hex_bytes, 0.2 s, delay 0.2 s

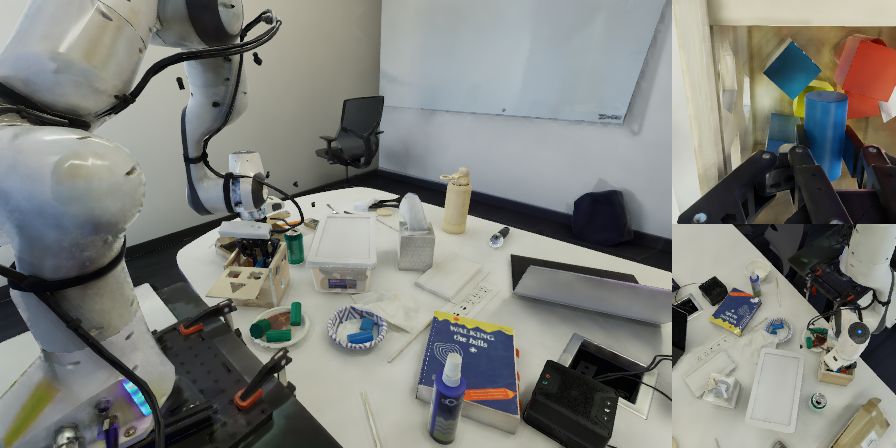R -243 538 840, 0 100 0, -99 0 14, 28. Camera 626, -1 44 90, 100 3 0

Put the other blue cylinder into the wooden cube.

83A807756800800800811
